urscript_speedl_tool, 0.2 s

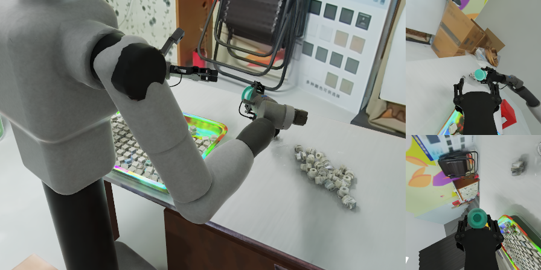R 146 611 1109, -11 33 94, -27 90 -35, 56. L 36 580 1184, 99 9 -10, -2 -64 -77, 72. Camera 777, 0 56 83, 100 0 0

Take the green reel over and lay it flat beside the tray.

speedl(in_tool([-0.061, -0.011, 0.045, 0.25, -0.25, 0.12]), a=5) # right
rq_move(96) # right
speedl(in_tool([-0.015, 0.007, 0.042, -0.18, 0.04, -0.07]), a=5) # left
rq_move(0) # left
